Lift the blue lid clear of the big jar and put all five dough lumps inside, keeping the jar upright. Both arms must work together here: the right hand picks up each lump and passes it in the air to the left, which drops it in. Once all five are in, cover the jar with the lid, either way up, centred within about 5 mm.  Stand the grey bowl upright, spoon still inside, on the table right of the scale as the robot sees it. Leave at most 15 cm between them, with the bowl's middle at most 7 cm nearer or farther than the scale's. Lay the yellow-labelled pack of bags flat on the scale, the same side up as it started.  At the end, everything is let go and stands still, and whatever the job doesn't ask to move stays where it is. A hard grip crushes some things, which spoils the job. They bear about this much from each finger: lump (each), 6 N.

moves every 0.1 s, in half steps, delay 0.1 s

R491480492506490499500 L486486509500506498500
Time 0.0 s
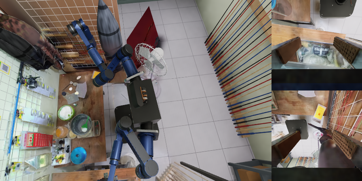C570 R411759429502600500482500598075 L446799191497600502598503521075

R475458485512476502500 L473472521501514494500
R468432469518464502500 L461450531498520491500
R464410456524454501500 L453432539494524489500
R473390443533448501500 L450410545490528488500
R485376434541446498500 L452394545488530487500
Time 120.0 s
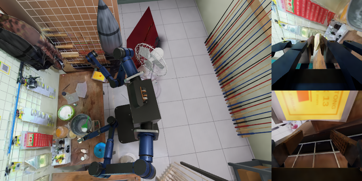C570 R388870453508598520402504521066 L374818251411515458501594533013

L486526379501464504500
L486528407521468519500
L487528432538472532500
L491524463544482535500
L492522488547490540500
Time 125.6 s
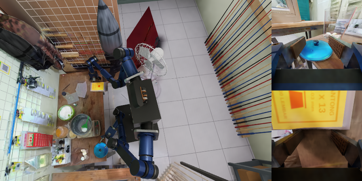C570 R380879414501599484400500494067 L414862244446518418416499555057

R496498460492482500500
R500498461492486500500
R502500460490490498500
R504500458488492498500
R508498459488492498500
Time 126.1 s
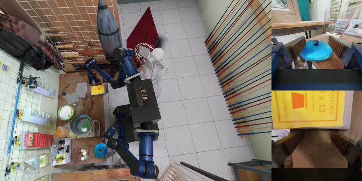C570 R380879404505597477402500481067 L414862244446518418416499555057

R510498461488496498500
R512500462486500497500
R515500464485504495500
R517500467483506494500
R516498471482508496500
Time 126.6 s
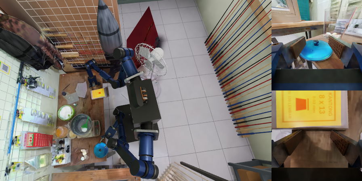C570 R383878392507593463402500480067 L414862244446518418416499555057

R515498475484510497500
R515500478484510497500
R515500478484510499500
R516500483484510499500
R515500485484510497500
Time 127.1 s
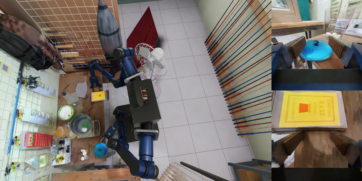C570 R387878385504584447401499490067 L414862244446518418416499555057

R511500488488510498500
R508502491492506498500
R499494506500502500500
R488486520510502500500
R472476527516502501500
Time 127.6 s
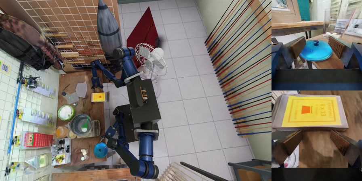C570 R388877384503582442400500495067 L414862244446518418416499555057

R461466531518500502500
R454460536522502500500
R446456536524504501500
R449458530520502502500
R456462528518500504500
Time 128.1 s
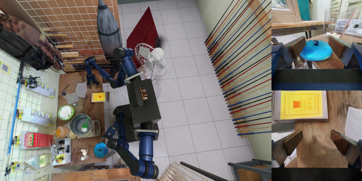C570 R378868393502591460400501496067 L414862244446518418416499555057

R467472522514502501500
R475478513510502500500
R486488507506500501500
R496498501
hold
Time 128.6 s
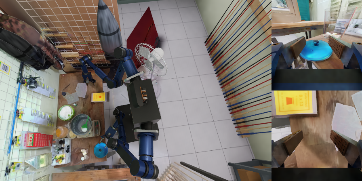C570 R370862397500595469400500498067 L414862244446518418416499555057

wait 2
L494510489
L489520473
L483526462498500500486
L478530457498500500486
L483520464500500500489
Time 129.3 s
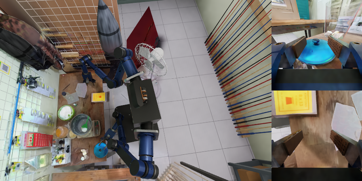C570 R370862397500595469400500498067 L411867238445518418417499555048

L485512472
L491506486500500500475
L499500496500500500475
L500500500500500500484
L500500500500500500492
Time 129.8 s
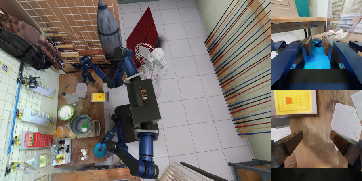C570 R370862397500595469400500498067 L409869233445518418417499555025

L500500500500500500492
L500500498500500500492
hold
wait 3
L498478500
L496458499
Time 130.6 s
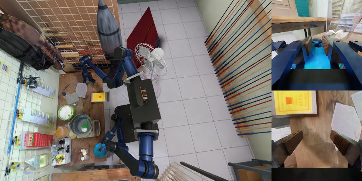C570 R370862397500595469400500498067 L409869233445518418417499556025

L492432498
L492412498
L489398496
L487388495
L473392492500502500490
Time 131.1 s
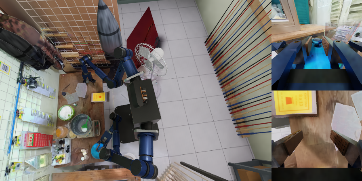C570 R370862397500595469400500498067 L408843233445518418417499556025

L461398490500506502490
L430432484500514502490
L402468478500520500490
L398486471500520502490
L398494471500520502490
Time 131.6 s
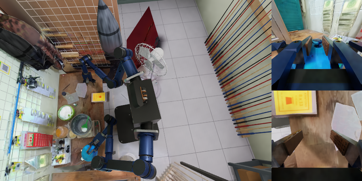C570 R370862397500595469400500498067 L388829229434518427425499567025

L408496471498518500490
L415498475498518500490
L447512481500512500490
L476524489
L491516496
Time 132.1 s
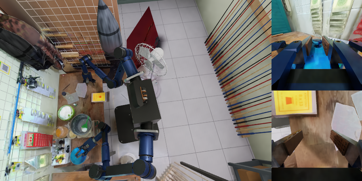C570 R370862397500595469400500498067 L369831224425518436435499576025

hold
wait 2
L500502500
L498504502
L498506500
L500506500
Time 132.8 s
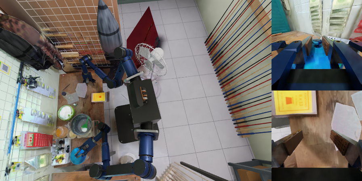C570 R370862397500595469400500498067 L369832224425518436435500576025

L500506500
L500504500
L500502500500502500522
L500502500500502500522
L502502500500500500517
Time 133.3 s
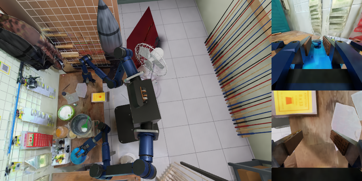C570 R370862397500595469400500498067 L369833224425518436435499576035

hold
hold
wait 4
L505482505
L512464511
L517450528502504500500
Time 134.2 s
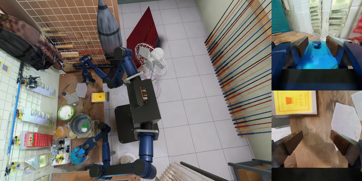C570 R370862397500595469400500498067 L370831225425518437435499576045

L520444541504508501500
L510476580516524499488
L502508613527538497488
L502516613527540495491
L504518611526538495500
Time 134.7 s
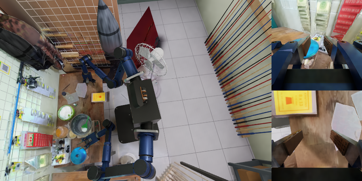C570 R370862397500595469400500498067 L373825245414527457453488587033

L502516592521530496500
L501514576519526498500
L501520547511516498500
L500528522504506499500
L498516510
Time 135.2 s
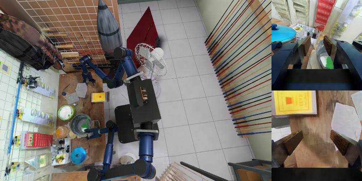C570 R370862398500595469400500498067 L373830265408534484474474593033

L502504502
hold
hold
L496516501
L492532500
L493534503
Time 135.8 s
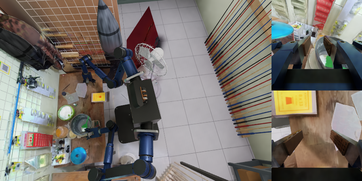C570 R370862397500595469400500498067 L372835267407534484475473593033

L495532505
L495528505
L497524504
L500514502500500500467
L500504500500500500467
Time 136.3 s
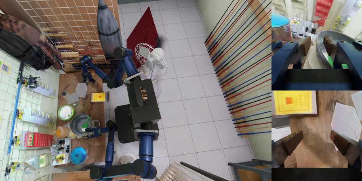C570 R370862397500595469400500498067 L371841268407534484474474593027

L500500500500500500480
L500500500498500500495
L500500500500500500495
L500500500500500500495
hold
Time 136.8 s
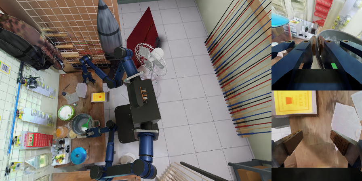C570 R370862397500595469400500498067 L371841268407534485475473593005

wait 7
L500488502
L499474506
L488478530500508500495
L479488553500512500495
L476494569500514500495
L473498580500518500495
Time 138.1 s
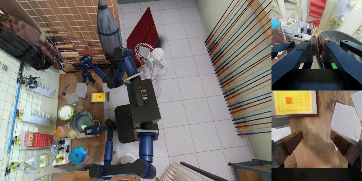C570 R370862398500595469400500498067 L368837276407535490480474595005

L471500582502518500495
L469500581502518500495
L471500584500520502495
L471500584500518502495
L472510578500516500495
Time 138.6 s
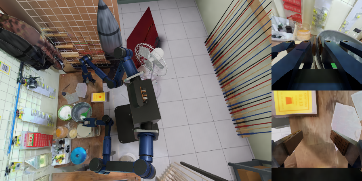C570 R370862398500595469400500498067 L360838299406535507498474597005

L475520572500516500496
L485542546500510500496
L494558521
L501556506
L504550503
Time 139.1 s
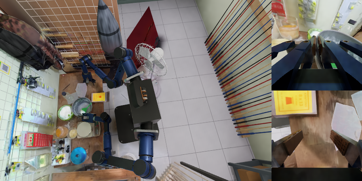C570 R370862398500595469400500498067 L355847312407534516507474596005

L502538500
L502528500
L500514500500502500524
L500504500500502500524
L500500500500500500519
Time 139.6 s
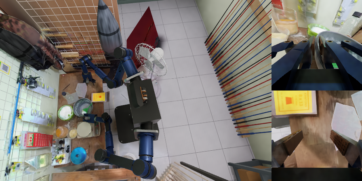C570 R370862398500595469400500498067 L355855312408534517508474596016

hold
hold
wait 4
L504476493
L505452485
L526442493488510510500
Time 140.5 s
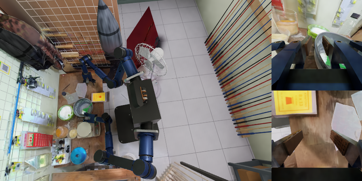C570 R370862398500595469400500498067 L356851311408534517508474596027

L548442504478520520500
L570462518468526528511
L582478527458532534511
L587496532458534534508
L584504529458532536500
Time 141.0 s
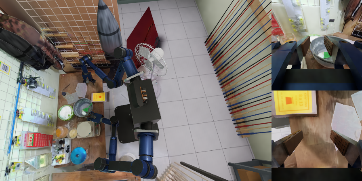C570 R370862398500595469400500498067 L372839316407517532533509594036

L581512531456530536519
L579516532456530536519
L575522534457530538513
L573528533457530538500
L570538535456530538500
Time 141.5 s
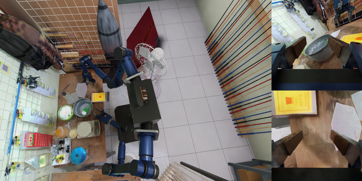C570 R370862398500595469400500498067 L396842327418501558545564562054

L568544536455528540500
L566550536455528540500
L564554538454528537500
L561558539454526537500
L558562538456524538500
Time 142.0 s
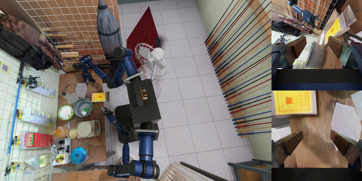C570 R370862398500595469400500498067 L412855337435503576526595519054

L542564535465520530500
L528566532475516521500
L510554520485508511500
L498540512
L496520507
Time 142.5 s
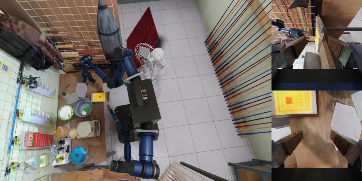C570 R370862398500595469400500498067 L420871344445510583506599492054

L499504504
hold
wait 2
L490506518500504500500
L480512539500506500500
L474508550
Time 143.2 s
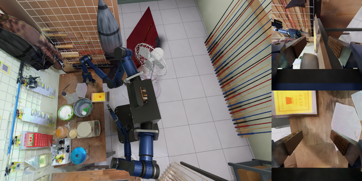C570 R370862398500595469400500498067 L418874347447511584506599492054

L471504553498502502500
L473502552
L474502548
L479500543
L482498537
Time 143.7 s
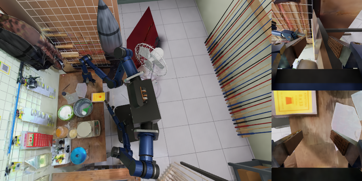C570 R370862398500595469400500498067 L410876360448512584506599490054

L490500520500502500460
L500498508500502500460
L502498502500500500460
L500500498500500500476
L500500498500500498488
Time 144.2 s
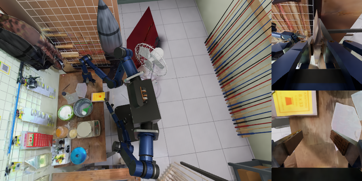C570 R370862398500595469400500498067 L409875364449510585505599491012

L498500500500500498489
L498502500500500500489
hold
hold
hold
